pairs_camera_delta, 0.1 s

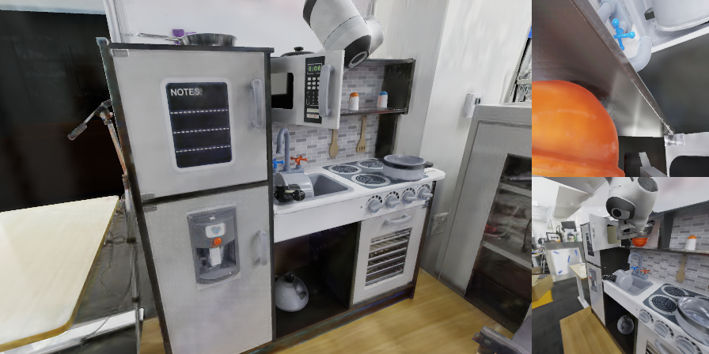R 50 -226 744, -78 48 41, -16 48 -86, 8. Camera 290, -3 -94 -33

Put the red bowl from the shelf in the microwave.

position x=-1 y=+2 z=+7 rotation rx=-0.8 ry=+0.2 rz=+0.0 grip=-6
